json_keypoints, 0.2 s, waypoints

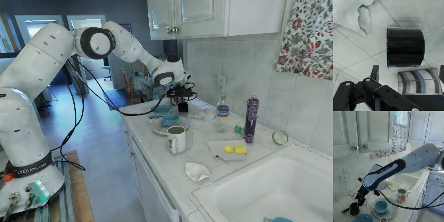R 804 194 96, 40 35 -85, -74 67 -7, 88. Camera 157 -689 489, 47 79 -39, 84 -53 -7
{"arm": {"points": [755.9, 151.8, 197.9, 843.5, 157.4, 99.7, 763.6, 230.3, 92.4]}}

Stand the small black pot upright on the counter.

{"arm": {"points": [763.2, 156.4, 162.8, 851.0, 162.3, 64.9, 771.0, 235.0, 57.4]}}
